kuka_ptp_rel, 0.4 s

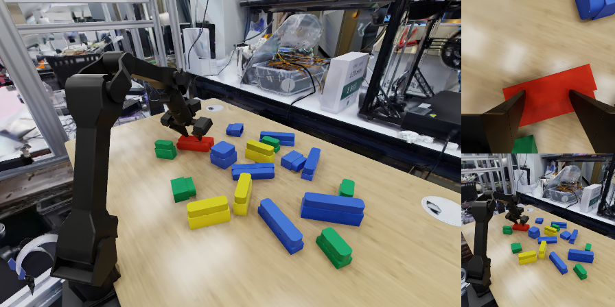R joints 46 123 100 -47 6 17, 358 341 45, 32 17 -93, 46 -89 0, 57. Camera 110 -314 414, 44 71 -55, 84 -55 -4

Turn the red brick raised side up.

PTP_REL {A1 1.35, A2 -2.16, A3 -3.31, A4 0.86, A5 0.99, A6 2.13}
GRIP(57.2)
